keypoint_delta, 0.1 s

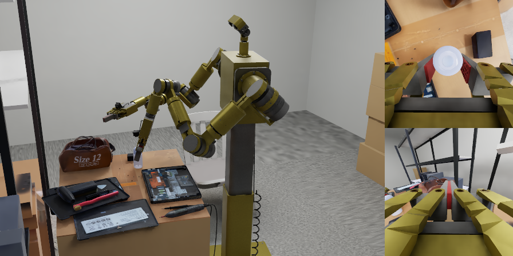R -429 694 2028, -50 6 -86, -86 8 51, 0. L -247 794 1803, -30 95 2, 6 0 100, 40. Base. Head 0 43. Camera 852, 0 34 94, 100 0 0

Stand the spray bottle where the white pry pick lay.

R500500500500500500500500500 L500500500500500517499500481 B500500500 E500499
